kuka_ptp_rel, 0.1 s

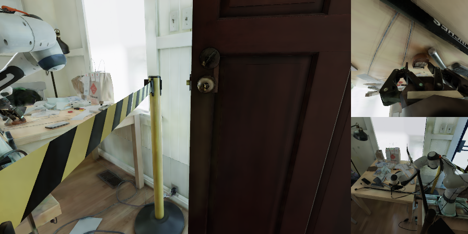R joints 20 82 67 -104 -119 107 109, 221 650 24, 45 22 -86, -42 91 1, 67. Camera -12 -705 325, 77 57 -28, 59 -81 -1

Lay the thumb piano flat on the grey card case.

PTP_REL {A1 0.02, A2 -0.06, A3 0.00, A4 -0.05, A5 0.04, A6 -0.05, A7 0.06}
GRIP(67.7)
